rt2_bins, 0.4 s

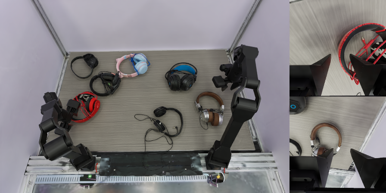R 352 -414 139, -11 0 -99, 16 -99 -2, 45. L 222 415 43, 22 -3 -98, 93 -31 21, 50. Camera -171 9 960, 51 2 -86, 0 -100 -2

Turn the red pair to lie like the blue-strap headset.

0 128 128 128 128 128 128 122 129 127 121 128 128 128 104
